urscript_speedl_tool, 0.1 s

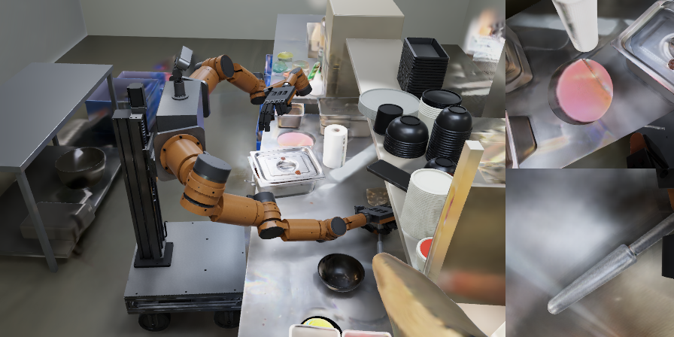R 558 1316 1422, 10 98 -17, -99 11 6, 0, tips -101 -87 134, -90 -101 133, -44 -75 94, -37 -90 43, -19 -109 35. L 110 1087 2015, 7 100 3, 18 1 -98, 151, tips -94 47 167, -184 208 115, -160 232 111, -37 90 43, -19 109 34. Base. Camera 1324, 0 56 83, 100 0 0

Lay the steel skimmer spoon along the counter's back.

speedl(in_tool([0.000, 0.000, 0.000, 0.00, 0.00, 0.00]), a=5) # right
rq_move(255) # right
set_thumb([0.000, 0.000, 0.000]) # right
set_index([0.000, 0.000, 0.000]) # right
set_middle([0.000, 0.000, 0.000]) # right
set_ring([0.000, 0.000, 0.000]) # right
set_little([0.000, 0.000, 0.000]) # right
speedl(in_tool([0.000, 0.000, 0.000, 0.00, 0.00, 0.00]), a=5) # left
rq_move(0) # left
set_thumb([0.000, 0.000, 0.000]) # left
set_index([0.000, 0.000, 0.000]) # left
set_middle([0.000, 0.000, 0.000]) # left
set_ring([0.000, 0.000, 0.000]) # left
set_little([0.000, 0.000, 0.000]) # left
set_base([0.000, 0.000, 0.00])
